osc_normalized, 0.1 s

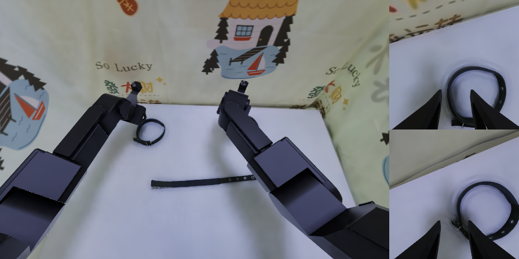R 600 -118 71, 35 -14 -93, -41 -91 -1, 37. L 594 242 74, 38 -14 -91, -33 -94 0, 38. Base. Camera 217 23 631, 50 1 -87, 0 -100 -1

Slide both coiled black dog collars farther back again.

[-0.051, 0.008, 0.052, 0.006, -0.009, 0.014, 0.25, -0.067, -0.004, 0.034, -0.001, 0.002, -0.007, 0.24, 0.000, 0.000, 0.000]
